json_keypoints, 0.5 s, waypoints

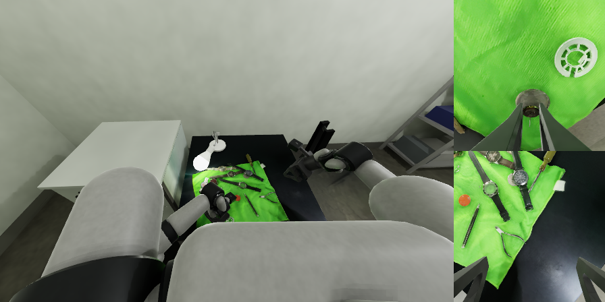R 444 -223 210, 39 34 -86, 67 -74 1, 89. L 297 107 27, 0 1 -100, -70 -72 -1, 16. Base. Camera 63 62 709, 70 0 -71, -1 -100 0
{"right": {"points": [397.9, -263.9, 312.6, 407.8, -182.7, 209.3, 480.9, -263.6, 210.2]}, "left": {"points": [297.0, 106.4, 147.1, 284.7, 94.1, 27.0, 309.9, 120.0, 27.2]}, "base": [0.0, 0.0, 0.000]}

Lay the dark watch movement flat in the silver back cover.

{"right": {"points": [397.9, -264.0, 312.7, 407.9, -182.7, 209.5, 481.0, -263.7, 210.4]}, "left": {"points": [293.0, 106.5, 145.2, 280.8, 94.8, 25.3, 303.2, 117.8, 25.1]}, "base": [-0.1, 0.0, 0.000]}
